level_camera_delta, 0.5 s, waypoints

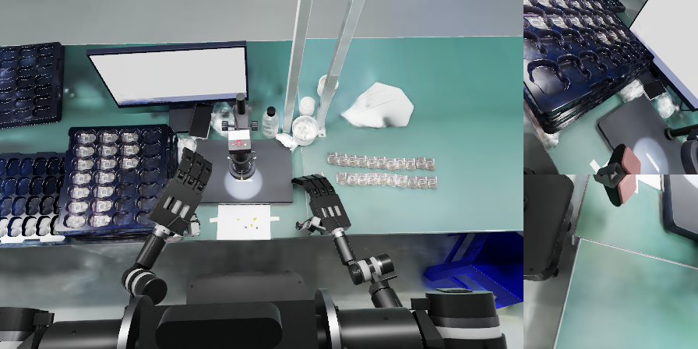R 171 1433 358, -94 21 27, 34 61 72, 117, tips -37 85 166, 68 209 226, 65 237 201, 67 256 169. L -228 1204 356, 67 70 26, 32 4 -95, 118, tips -31 -92 165, 54 -217 211, 51 -244 186, 49 -262 153. Camera 1466, 1 94 34, 100 -1 0

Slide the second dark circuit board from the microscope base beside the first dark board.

R499503501500500500500t500500501i501500500m500500500r500500500 L500500500500500500499t500500500i500500500m500500500r500500500
